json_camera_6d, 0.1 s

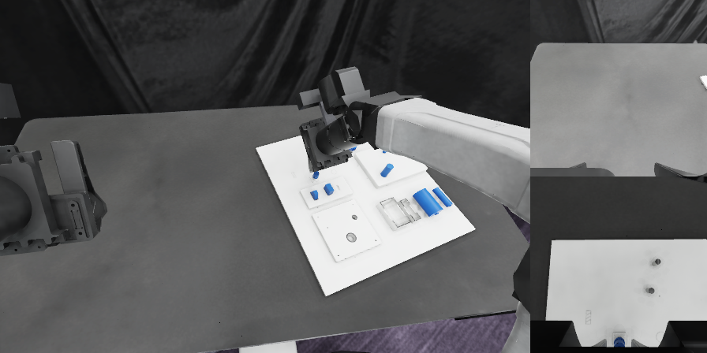R 121 -20 597, -21 9 97, 93 -28 22, 27. L -245 47 321, -14 -24 96, 99 -10 12, 74. Camera 536, 4 -54 -84
{"right": {"position": [0.121, -0.020, 0.597], "rotation": [-0.291, -0.957, 0.026, 0.934, -0.278, 0.223], "gripper": 0.027}, "left": {"position": [-0.245, 0.047, 0.321], "rotation": [-0.063, -0.966, -0.250, 0.988, -0.096, 0.121], "gripper": 0.074}}

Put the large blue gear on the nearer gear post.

{"right": {"position": [0.132, -0.038, 0.568], "rotation": [-0.281, -0.959, 0.035, 0.939, -0.267, 0.217], "gripper": 0.052}, "left": {"position": [-0.245, 0.047, 0.321], "rotation": [-0.063, -0.967, -0.248, 0.988, -0.096, 0.121], "gripper": 0.074}}
